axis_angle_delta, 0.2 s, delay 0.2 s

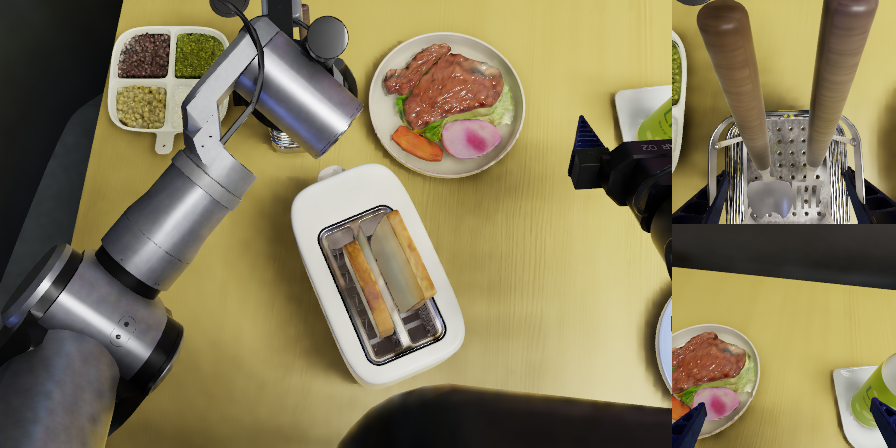R 446 -223 250, 83 12 -55, 15 -99 2, 103. L 526 136 82, 47 8 -88, 17 -98 0, 74. Camera 141 47 900, 25 2 -97, 10 -100 0

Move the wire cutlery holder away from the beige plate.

left position: -0.1 0.1 0.4; rotation: 1.00 0.03 0.01 0.6; gripper: 6.0
